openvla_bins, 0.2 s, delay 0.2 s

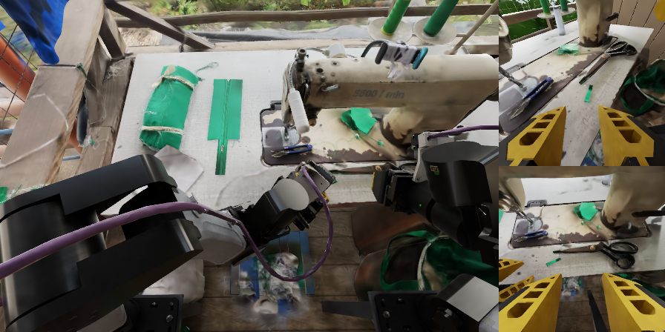R 279 24 481, 2 -28 96, 100 2 -2, 49. L 140 47 561, 67 -34 66, 66 68 -33, 39. Camera 566, 0 -47 -88

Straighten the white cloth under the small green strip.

128 128 128 128 128 128 138 133 126 132 125 127 132 92
